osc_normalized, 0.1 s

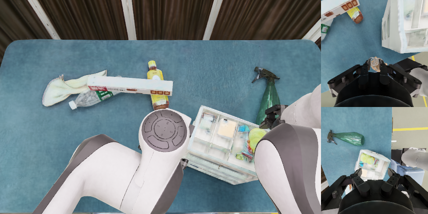R 332 -256 311, -1 1 -100, -100 0 1, 85. L 302 -8 203, 3 -1 -100, -36 -93 0, 26. Camera 199 1 863, 37 1 -93, 6 -100 1

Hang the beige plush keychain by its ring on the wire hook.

[0.000, 0.000, 0.000, 0.000, 0.000, 0.000, -1.00, -0.054, -0.124, 0.013, -0.028, -0.082, 0.013, 0.99]
